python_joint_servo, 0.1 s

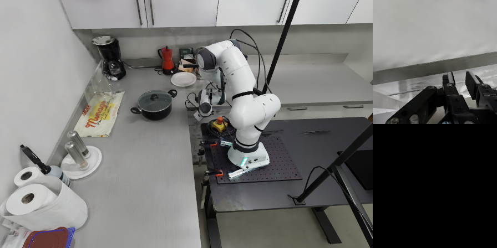R joints -62 50 -9 -120 -146 150 2, 111 -525 -67, -15 -66 -74, -98 21 1, 19. Camera 347 608 983, -5 -70 -72, -100 7 0
arm.servo_j([-1.086, 0.879, -0.158, -2.100, -2.547, 2.612, 0.039])
arm.gripper.move(0.019)

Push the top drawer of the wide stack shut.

arm.servo_j([-0.988, 0.661, -0.172, -2.347, -2.456, 2.572, 0.012])
arm.gripper.move(0.060)
